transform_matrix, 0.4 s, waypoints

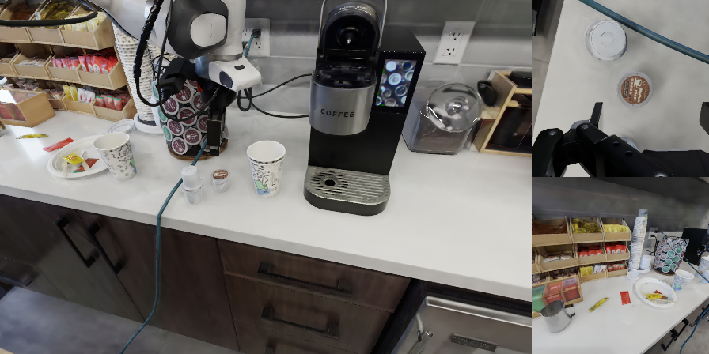R 567 -302 132, 0 17 -98, 94 33 6, 88. Camera 67 -593 473, 75 26 -62, 30 -95 -3
matrix: -0.336 0.942 0.000 0.567 0.927 0.331 0.175 -0.302 0.165 0.058 -0.985 0.132; gripper: 0.088

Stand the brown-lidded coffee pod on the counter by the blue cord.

done
